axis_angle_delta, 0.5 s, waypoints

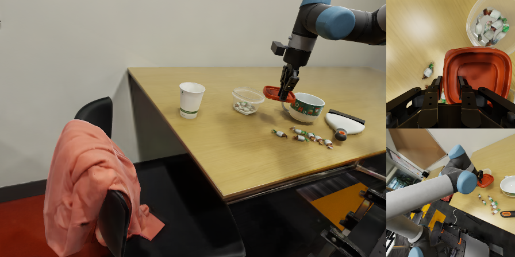R 571 -259 133, 0 0 -100, 67 -74 0, 24. Camera 192 535 419, 60 -62 -50, -64 -75 15

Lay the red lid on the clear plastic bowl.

position: 10.2 2.4 -1.4; gripper: 0.0
